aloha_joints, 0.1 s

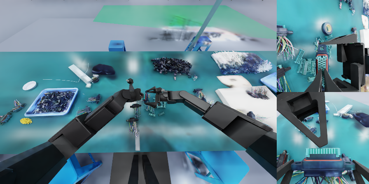R joints -24 34 53 -81 -24 43 -9, 460 -35 137, 12 96 -25, 99 -13 1, 93. L joints 13 -21 -46 112 69 42 -43, 460 -2 166, 37 -66 -65, -10 -72 68, 4. Torso joints 33. Base. Camera 219 25 628, 50 0 -87, 0 -100 0
[0.231, -0.359, -0.794, 1.962, 1.207, 0.732, -0.752, 0.04, -0.414, 0.587, 0.933, -1.418, -0.414, 0.755, -0.155, 0.93, 0.033, 0.000, 0.000, 0.000]

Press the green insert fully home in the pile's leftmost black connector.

[0.231, -0.359, -0.794, 1.962, 1.207, 0.732, -0.752, 0.06, -0.413, 0.587, 0.933, -1.418, -0.414, 0.755, -0.155, 0.51, 0.033, 0.000, 0.000, 0.000]
